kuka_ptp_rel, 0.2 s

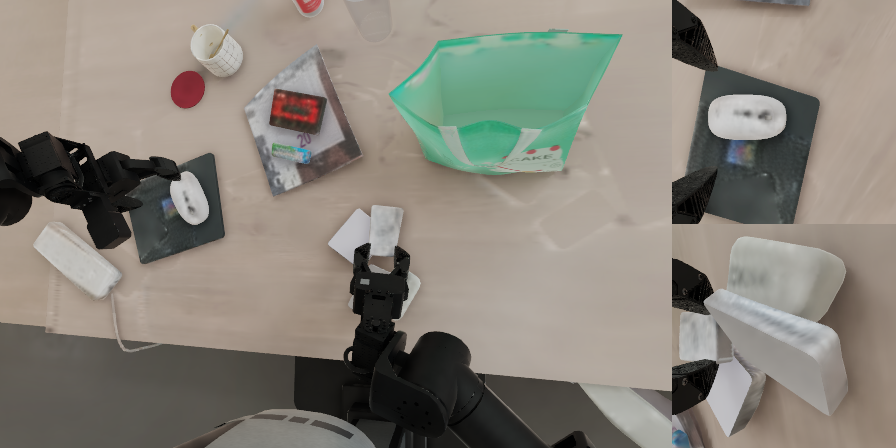R joints 9 -28 36 -130 109 -32 70, 321 -69 31, 58 9 -81, 9 98 17, 43. L joints -83 69 -97 -90 -18 -33 -68, 425 362 114, 0 0 -100, -50 87 0, 92. Camera 297 -200 851, 8 26 -96, 2 -96 -26

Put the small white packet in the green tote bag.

R: PTP_REL {A1 -0.04, A2 0.05, A3 0.03, A4 0.04, A5 0.02, A6 0.00, A7 0.01}
R: GRIP(0.0)
